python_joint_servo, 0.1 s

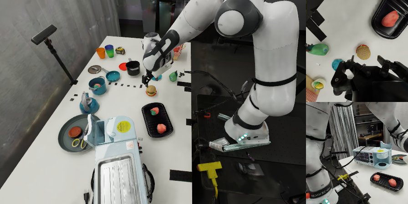R joints -18 28 -10 -119 10 146 4, 513 -278 99, -1 1 -100, 62 78 0, 88. Camera 411 467 823, 8 -63 -78, -99 -13 0
arm.servo_j([-0.316, 0.486, -0.178, -2.080, 0.167, 2.553, 0.065])
arm.gripper.move(0.088)

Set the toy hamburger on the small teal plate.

arm.servo_j([-0.326, 0.563, -0.166, -2.056, 0.190, 2.616, 0.045])
